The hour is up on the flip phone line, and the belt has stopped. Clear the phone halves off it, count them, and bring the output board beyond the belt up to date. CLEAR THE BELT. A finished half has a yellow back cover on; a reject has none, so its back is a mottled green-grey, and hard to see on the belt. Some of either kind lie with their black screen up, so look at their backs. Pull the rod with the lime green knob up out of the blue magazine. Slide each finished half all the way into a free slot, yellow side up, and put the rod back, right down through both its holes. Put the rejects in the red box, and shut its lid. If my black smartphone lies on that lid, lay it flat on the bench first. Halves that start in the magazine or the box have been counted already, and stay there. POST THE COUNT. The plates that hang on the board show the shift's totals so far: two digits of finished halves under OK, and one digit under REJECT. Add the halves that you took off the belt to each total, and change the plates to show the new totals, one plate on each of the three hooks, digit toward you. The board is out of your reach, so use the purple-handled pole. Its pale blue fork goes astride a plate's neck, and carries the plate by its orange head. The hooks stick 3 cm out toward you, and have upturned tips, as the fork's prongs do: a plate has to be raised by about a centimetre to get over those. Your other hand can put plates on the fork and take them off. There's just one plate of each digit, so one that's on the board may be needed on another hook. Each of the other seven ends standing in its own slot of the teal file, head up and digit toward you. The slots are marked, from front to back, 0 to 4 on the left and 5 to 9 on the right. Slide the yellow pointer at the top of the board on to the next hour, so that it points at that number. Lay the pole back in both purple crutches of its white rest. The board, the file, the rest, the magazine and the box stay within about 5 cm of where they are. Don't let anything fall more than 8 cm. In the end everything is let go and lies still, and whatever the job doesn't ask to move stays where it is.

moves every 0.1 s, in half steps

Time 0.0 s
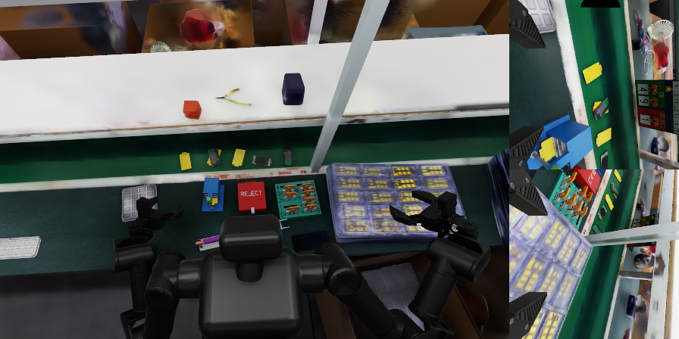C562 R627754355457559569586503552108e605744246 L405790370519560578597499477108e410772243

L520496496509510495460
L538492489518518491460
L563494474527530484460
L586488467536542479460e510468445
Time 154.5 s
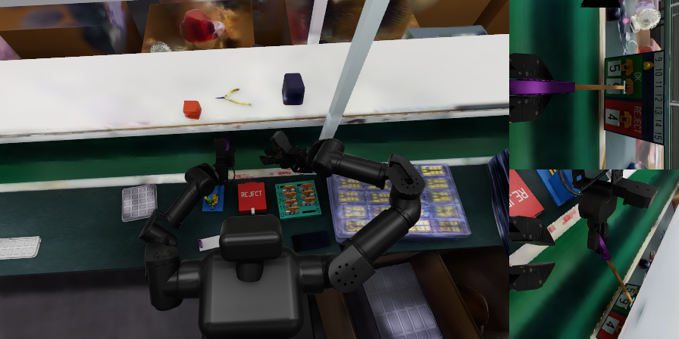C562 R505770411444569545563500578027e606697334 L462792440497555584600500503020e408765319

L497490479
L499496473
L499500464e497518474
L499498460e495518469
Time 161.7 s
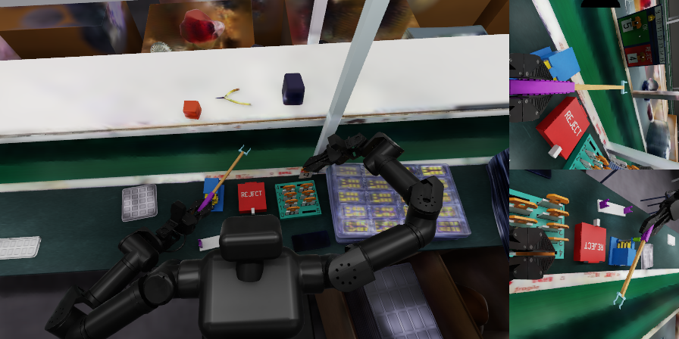C562 R549775396428569493489499599005e617703320 L445785363543554572586501449020e369732247

R500588496
R500570496
R501554494
R501528498
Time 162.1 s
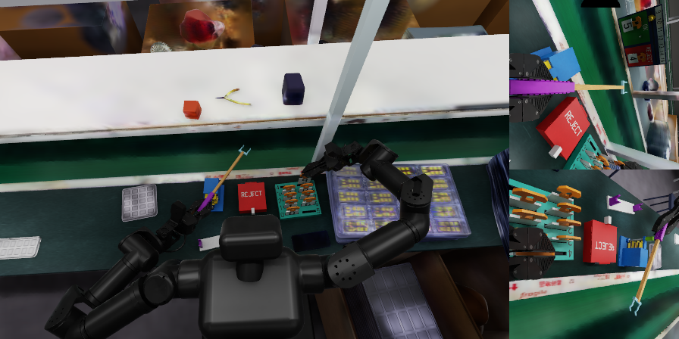C562 R549787396429570492489500599005e615707323 L445785363543554572586501449020e369732247

R499512497
hold
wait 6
R500504500
R500508500
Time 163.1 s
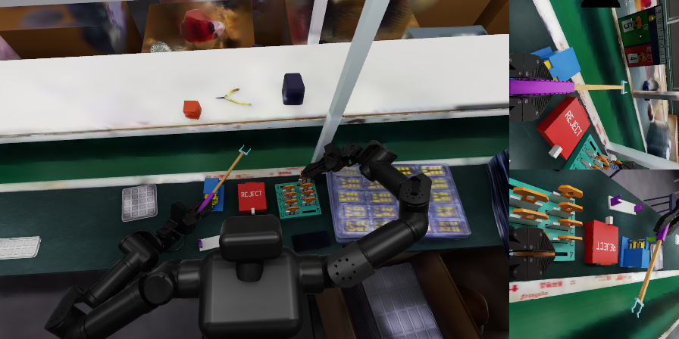C562 R549788396429570492488500599005e615707324 L445785363543554572586501449020e369732247

R501508498
R501508498
R501510498
R500510500
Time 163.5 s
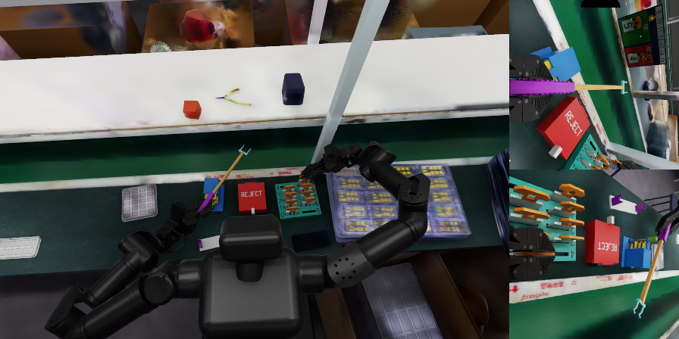C562 R549790396429570492489500599005e614708324 L445785363543554572586501449020e369732247

R501510498
R500508500
R501508498
R500508500
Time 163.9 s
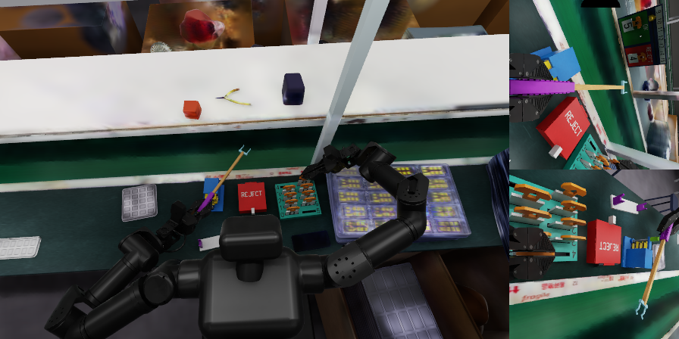C562 R549791396429570492488500599005e614708325 L445785363543554572586501449020e369732247

R500508500
R500508500
R501508498
R501508498
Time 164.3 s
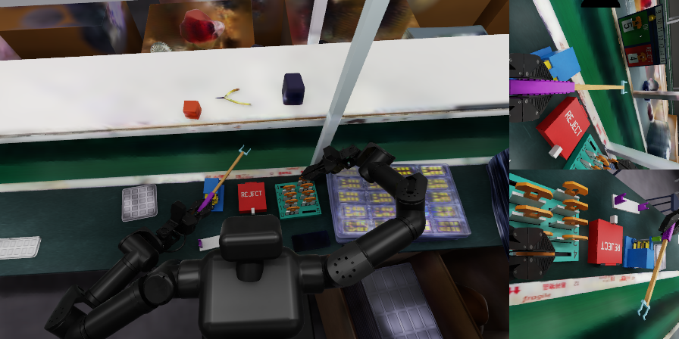C562 R549793396429570492488500599005e613709326 L445785363543554572586501449020e369732247

R500508500
R500508500
R500506500
R501504498500500500514
